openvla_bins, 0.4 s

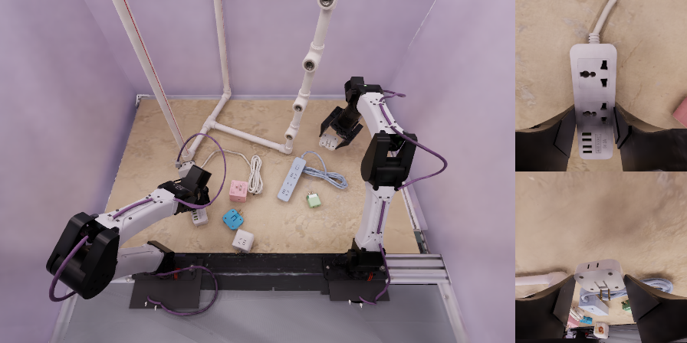R 283 -124 949, -8 33 94, 75 64 -16, 71. L -221 112 889, -17 1 99, 95 -25 16, 49. Camera 855, 0 -48 -88

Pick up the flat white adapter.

128 127 128 130 128 129 87 128 128 128 128 128 128 22
